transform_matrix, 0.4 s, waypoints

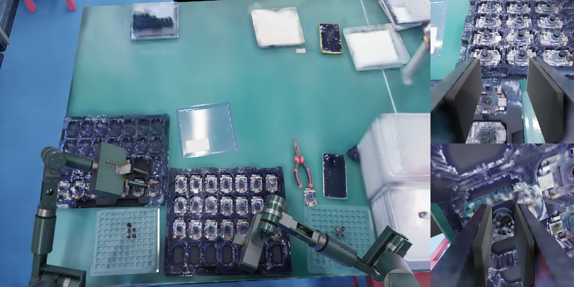R 277 -142 64, 5 10 -99, 93 -37 1, 15. L 488 178 157, -2 -75 -66, -100 3 0, 31. Camera 31 -48 1245, 46 -1 -89, -5 -100 -2
right matrix: 0.371 0.927 0.048 0.277 0.922 -0.374 0.095 -0.142 0.106 0.009 -0.994 0.064; gripper: 0.015
left matrix: -0.017 -1.000 -0.023 0.488 -0.663 0.028 -0.748 0.178 0.748 0.002 -0.663 0.157; gripper: 0.031

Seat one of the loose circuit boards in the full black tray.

right matrix: 0.378 0.925 0.048 0.269 0.919 -0.381 0.100 -0.134 0.111 0.006 -0.994 0.061; gripper: 0.008
left matrix: -0.019 -1.000 -0.020 0.487 -0.670 0.028 -0.741 0.179 0.742 -0.001 -0.671 0.156
